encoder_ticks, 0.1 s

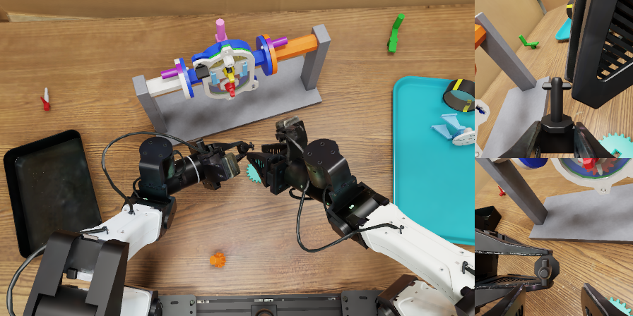R joints 35 78 33 16 -14 23, 298 12 160, 56 69 -45, 53 -72 -45, 39. L joints -12 88 24 42 47 44, 313 52 146, 46 -86 -24, -83 -32 -46, 23. Camera 30 42 908, 33 2 -94, -2 -100 -2
2448,2932,2422,2226,1887,2315,39,1909,3051,2316,2530,2583,2553,23

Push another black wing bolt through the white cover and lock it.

2461,2966,2453,2243,1904,2324,38,1909,3051,2316,2530,2583,2553,12
